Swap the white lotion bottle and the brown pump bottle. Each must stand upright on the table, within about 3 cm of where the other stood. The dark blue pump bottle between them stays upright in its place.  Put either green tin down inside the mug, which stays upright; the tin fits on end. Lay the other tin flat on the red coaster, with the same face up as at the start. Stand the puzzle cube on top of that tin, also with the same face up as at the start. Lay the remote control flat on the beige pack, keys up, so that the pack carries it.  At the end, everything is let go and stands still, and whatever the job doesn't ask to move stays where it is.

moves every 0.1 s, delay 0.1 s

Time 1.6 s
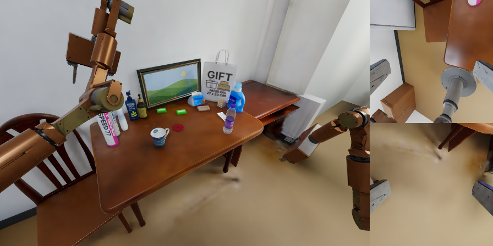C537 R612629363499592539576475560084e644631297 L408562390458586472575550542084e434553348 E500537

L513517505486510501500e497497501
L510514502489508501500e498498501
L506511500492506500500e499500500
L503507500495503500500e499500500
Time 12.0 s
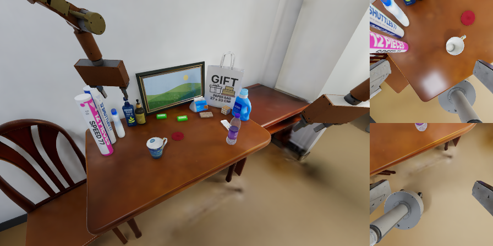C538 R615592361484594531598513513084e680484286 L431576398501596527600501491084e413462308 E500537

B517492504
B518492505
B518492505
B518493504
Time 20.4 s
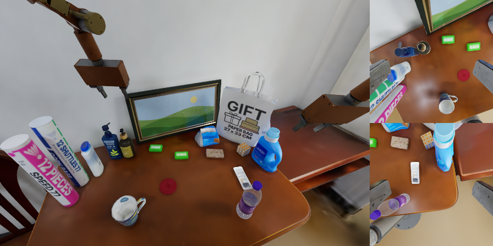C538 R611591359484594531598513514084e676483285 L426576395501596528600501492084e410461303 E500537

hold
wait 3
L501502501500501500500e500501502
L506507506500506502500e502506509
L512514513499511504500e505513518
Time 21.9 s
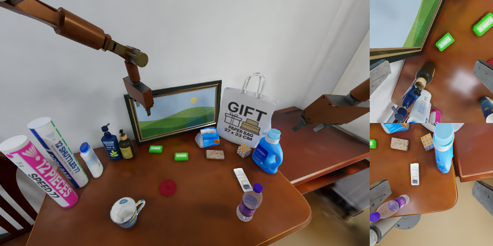C537 R610592350485594531599513511084e673485275 L450612412499598518560515422084e416499333 E500537

L525571510494528504500e507572532
L520571505494525503500e505573526
L515571501494523502500e503573520
L510568497494521501500e502571514
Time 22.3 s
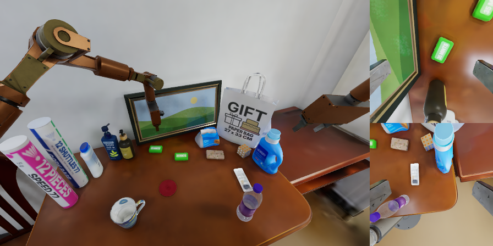C537 R610592350485594531599513511084e673485275 L460641415500599510524510403084e418527345 E500537

L504562494494518501500e501565509
L501558492495515501500e500561504
L498551490495512501500e499552501
L496541490496509500500e499542499
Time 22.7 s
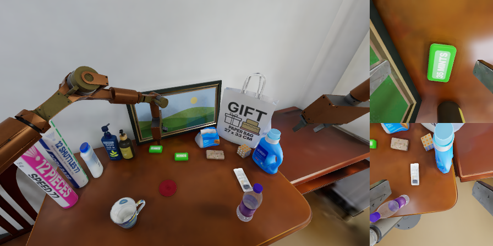C537 R610592350485594531599513511084e673485275 L461662413500600504502504400084e419550348 E500537

L496530493497506500500e499530498
L497518496498504500500e500518498
L499508497e500507499
hold
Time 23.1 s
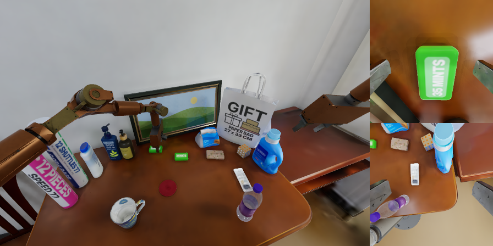C537 R610592350485594531599513511084e673485275 L459674410500600500493500400084e418562347 E500537

hold
hold
hold
L500502498500500500491
L500504497500500500491
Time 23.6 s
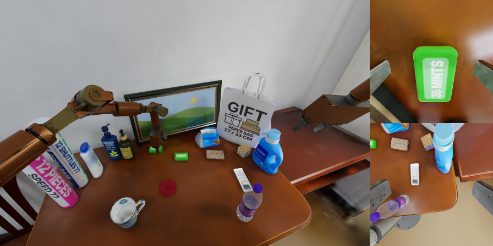C537 R610592350485594531599513511084e673485275 L459674410500600500493499400079e418562347 E500537

L500504496
L500504498
L500504500
L500504500
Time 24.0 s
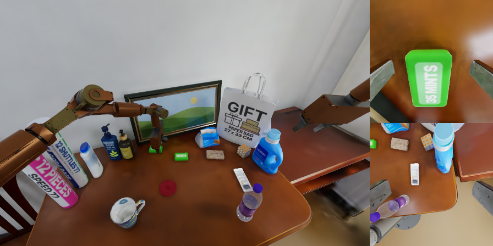C537 R610592350485594531599513511084e673485275 L460675409500600500493500400076e418562347 E500537

L500504500
L500504500
L500503500
L500503499
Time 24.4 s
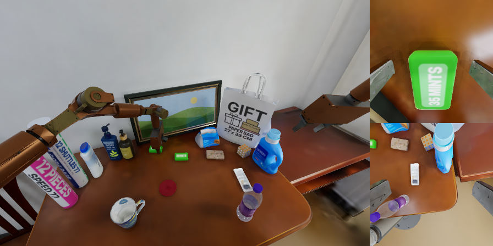C537 R610592350485594531599513511084e673485275 L460676409500600500493500400076e419564347 E500537

L500503499
L500503500
L500503500
L500502500
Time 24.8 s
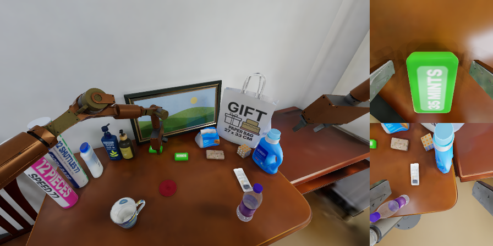C537 R610592350485594531599513511084e673485275 L460677409500600500493500400076e419564347 E500537

L500502500
L500503500
L500503499
L500503499
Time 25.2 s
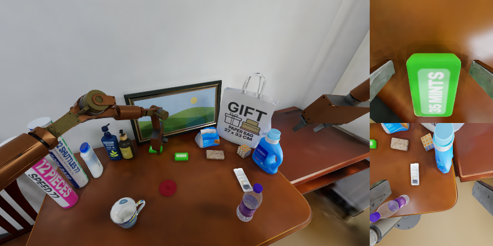C537 R610592350485594531599513511084e673485275 L460678409501600500493500400076e419566347 E500537

L500502500
L500502500
Le496504500
Le496504501
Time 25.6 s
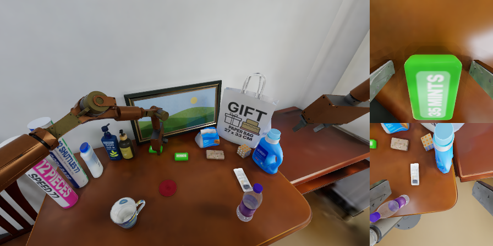C537 R610592350485594531599513511084e673485275 L460679409500600500492500400076e419567347 E500537

hold
hold
hold
hold
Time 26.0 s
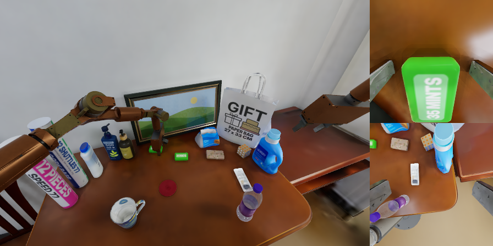C537 R610592350485594531599513511084e673485275 L461679409500600500493500400076e419567347 E500537

L500500500500500500461
L500500500500500500461
L500500500500500500481
L500500500500500500490
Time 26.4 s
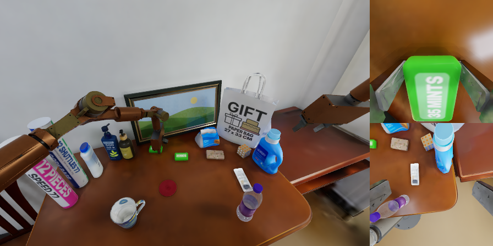C537 R610592350485594531599513511084e673485275 L460679409500600500492500400049e418566347 E500537

L500500500500500500490
L500500500500500500490
L499478500
L499455499
L501456493
L503464486
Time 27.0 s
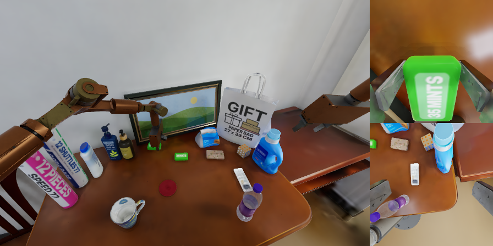C537 R610592350485594531599513511084e673485275 L459666408500600500493500400049e415556349 E500537

L502480492
L500493500
hold
hold
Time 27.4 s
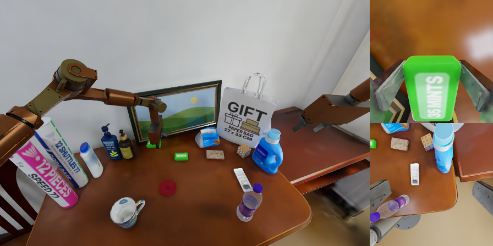C537 R610592350485594531599513511084e673485275 L461662404500600499493499400049e413546349 E500537

hold
L503500498e502499500
L511501493501498500490e507496499
L521503485501496500490e513492497
L529506476501496499490e518489496
L532508469501495499490e522486494
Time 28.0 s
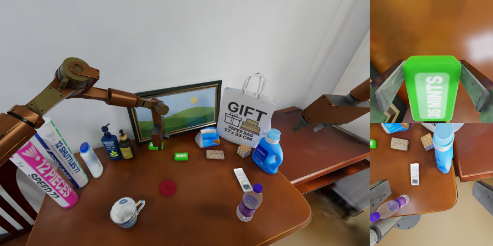C537 R610592350485594531599513511084e673485275 L468664398501600501498501400049e418543348 E500537

L533508462501493499490e525484492
L532509457501492499490e527483490
L528511452501491500490e529482488
L522511450500490500490e530482487
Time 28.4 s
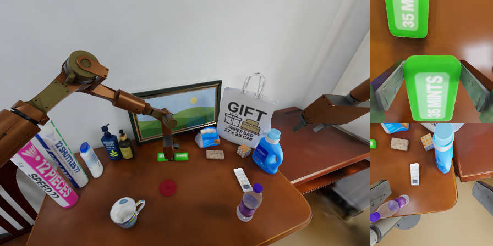C537 R610592350485594531599513511084e673485275 L479668382502600502510502401049e427538345 E500537

L515511450499491500490e529483486
L508510452499491500490e527484486
L502509455499490501490e524485486
L497508461499491501490e521488487
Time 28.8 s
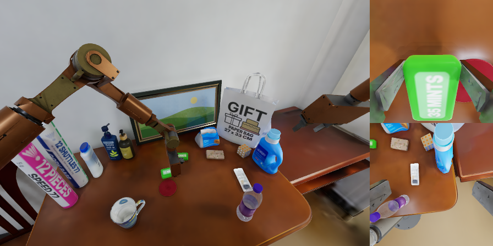C537 R610592350485594531599513511084e673485275 L484673359501600501528500404049e439531338 E500537

L495506469499493501490e518490488
L495504477499495501490e513493491
L497502487500497501490e508496495
L498501495e503498498
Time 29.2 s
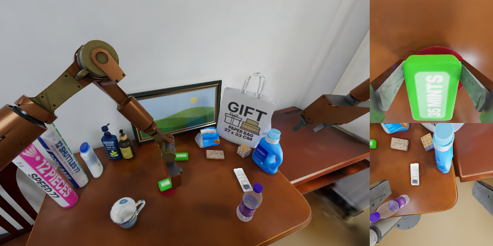C537 R610592350485594531599513511084e673485275 L482675349500600500536500407049e444527335 E500537

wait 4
L500501500
L500502500
L500503500e490507508
L500503500e486508510
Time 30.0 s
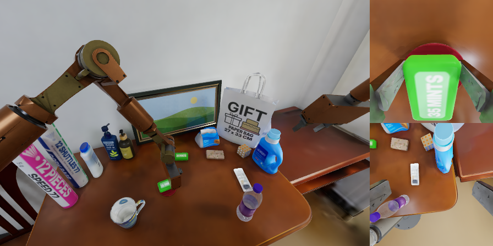C537 R610592350485594531599513511084e673485275 L482675349499600500536501407049e445528335 E500537

L500503500
L500503500
L500502500
L500502500e488507508
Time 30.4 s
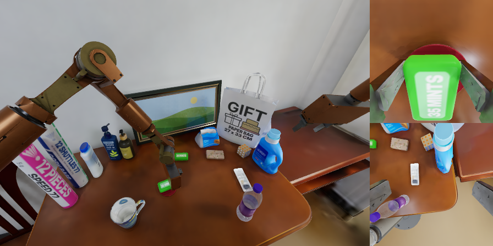C537 R610592350485594531599513511084e673485275 L482676349499600500536501407048e441530337 E500537

L500503500e485509510
L499503500
L500503500
L500502500
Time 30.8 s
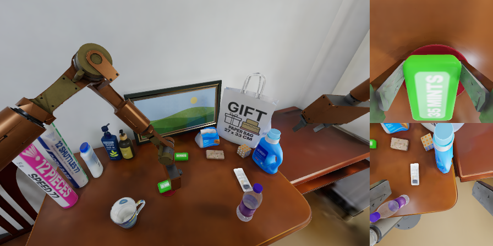C537 R610592350485594531599513511084e673485275 L482677349499600500536501407048e438533339 E500537

L500503499e488509507
L500503500e485510509
L499502500
hold
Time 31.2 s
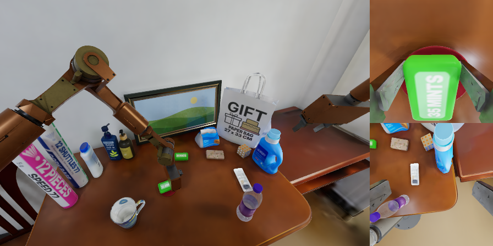C537 R610592350485594531599513511084e673485275 L482678349499600500536501407048e435535341 E500537

hold
hold
L500500500500500500523
L500500500500500500523
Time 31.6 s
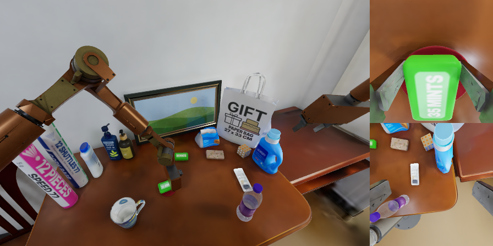C537 R610592350485594531599513511084e673485275 L482678349499600500536501407061e435535341 E500537

L500500500500500500509
hold
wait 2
L500486500
L499471500
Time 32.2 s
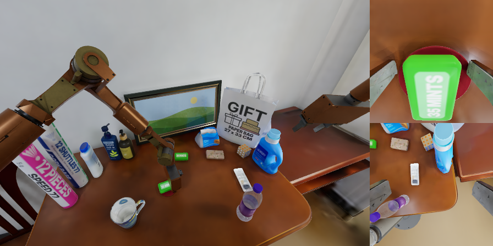C537 R610592350485594531599513511084e673485275 L481677348499600500536500407071e433533341 E500537

L491462508
L481459515e466471506
L478458518e462472505
L478459518
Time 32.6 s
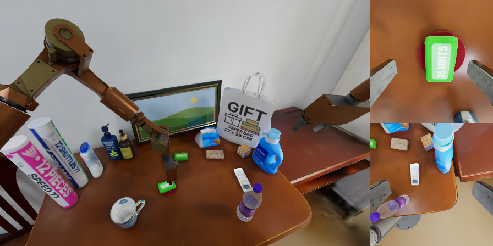C537 R610592350485594531599513511084e673485275 L476663352499600500536500407071e425523342 E500537

L478459518
L477459518
L478460518
L478459517
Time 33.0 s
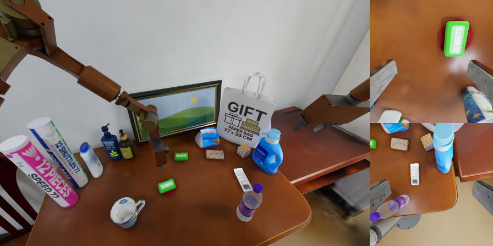C537 R610592350485594531599513511084e673485275 L465643361499600500536500407071e409511342 E500537

L478458517e472473491
L478458518e474474490
L478458518
L477460517
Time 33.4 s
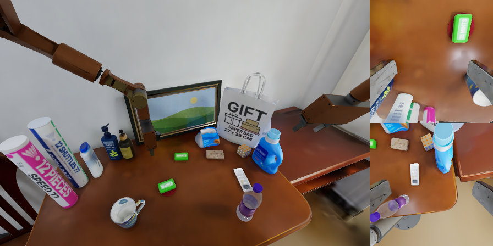C537 R610592350485594531599513511084e673485275 L456626367499600500535500406071e398502339 E500537

L488476510
L498493503
hold
hold
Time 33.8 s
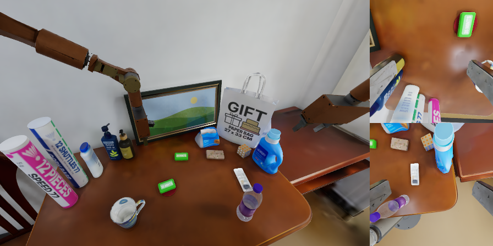C537 R610592350485594531599513511084e673485275 L453619371499600500536501407071e392498338 E500537

L495501505e498501501
L482503516499499501500e496503502
L466507530498499502500e495505503
L452508540498499503500e495507503
L442507544498499504500e494508503
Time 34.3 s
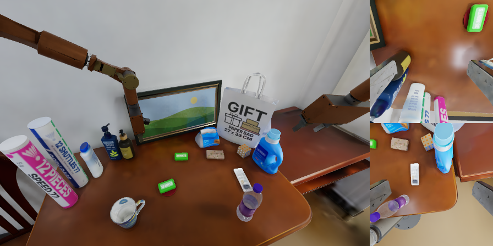C537 R610592350485594531599513511084e673485275 L444621380498600499536500407071e391499338 E500537

L439504542498499504500e494508503
L442502538499499503500e494507503
L453500529e495505502
L470500516500500501500e497503501
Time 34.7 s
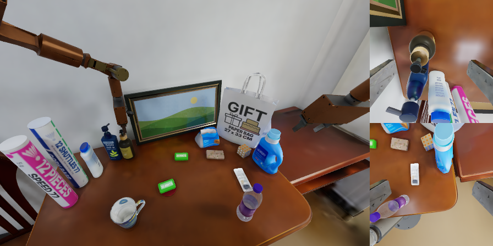C537 R610592350485594531599513511084e673485275 L420623397493600497536499407071e389502339 E500537

L488500505e499501500
L498500501
hold
hold
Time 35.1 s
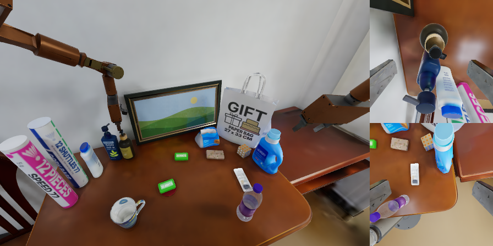C537 R610592350485594531599513511084e673485275 L414622400492600497536500407071e388503340 E500537

hold
L501506499
L501512498
L501514497
L501514496
L501508498
